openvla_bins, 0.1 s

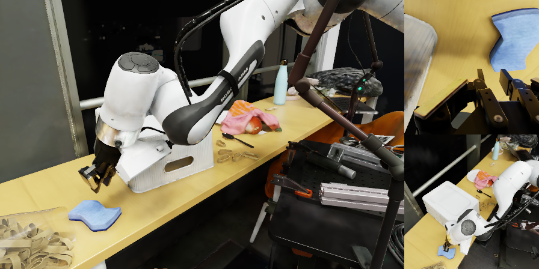R -250 123 651, -41 73 54, -47 34 -81, 30. Camera 430, 0 -93 -38

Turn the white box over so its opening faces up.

131 132 123 127 125 128 200
